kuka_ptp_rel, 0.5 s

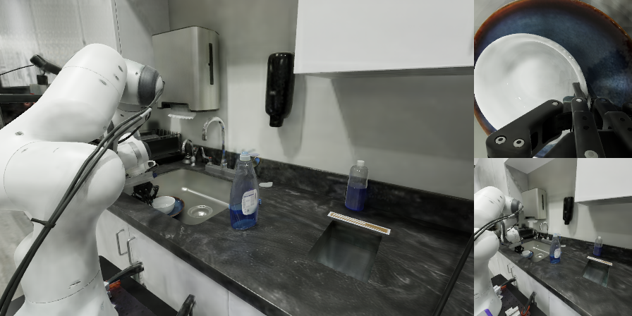R joints 28 47 19 -101 -44 138 28, 478 429 47, 17 -16 -97, -71 66 -24, 7. Camera -118 -450 558, 80 53 -27, 56 -83 1

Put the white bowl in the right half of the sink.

PTP_REL {A1 -2.96, A2 -5.87, A3 2.11, A4 -3.17, A5 2.29, A6 -2.08, A7 -3.84}
GRIP(0.0)
